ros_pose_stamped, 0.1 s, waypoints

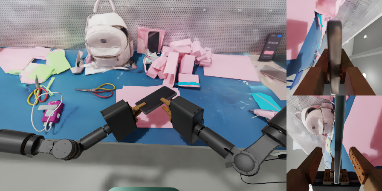R 500 -75 145, 76 56 -33, -26 -20 -94, 34. L 503 5 123, 60 -80 -1, 27 20 94, 9. Base. Head 0 57. Camera 237 1 587, 57 1 -82, 1 -100 0
right_pose: {position: {x: 0.5003, y: -0.0750, z: 0.1453}, orientation: {x: -0.730, y: 0.364, z: -0.262, w: 0.515}}
right_gripper: {position: 0.0340}
left_pose: {position: {x: 0.5032, y: 0.0049, z: 0.1233}, orientation: {x: 0.626, y: 0.334, z: 0.103, w: 0.697}}
left_gripper: {position: 0.0094}
base: {forward: 0.0000, left: 0.0000, turn_left: 0.000}
head: {pan: 0.000, tilt: 0.999}

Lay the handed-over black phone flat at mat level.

right_pose: {position: {x: 0.5219, y: -0.0592, z: 0.1359}, orientation: {x: -0.730, y: 0.364, z: -0.263, w: 0.515}}
right_gripper: {position: 0.0338}
left_pose: {position: {x: 0.5034, y: 0.0050, z: 0.1231}, orientation: {x: 0.626, y: 0.337, z: 0.103, w: 0.696}}
left_gripper: {position: 0.0000}
base: {forward: 0.0000, left: 0.0000, turn_left: 0.001}
head: {pan: 0.000, tilt: 0.996}
